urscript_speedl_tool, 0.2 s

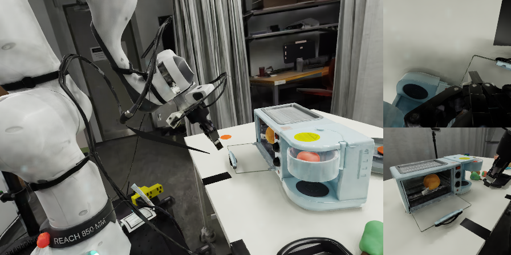R 46 295 650, 40 91 -7, -20 16 97, 0. Camera 465, -5 31 95, 99 16 0

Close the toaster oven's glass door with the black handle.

speedl(in_tool([0.027, 0.054, 0.087, -0.02, -0.22, 0.16]), a=5)
rq_move(255)
